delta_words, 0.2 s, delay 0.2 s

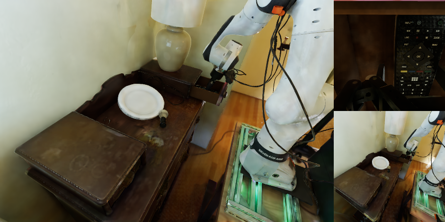R 325 573 937, -22 97 11, -43 1 -90, 73. Camera 604, 6 64 77, 100 -9 0

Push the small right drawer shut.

R right 33 up 80 near 19 tipleft 1 close 4
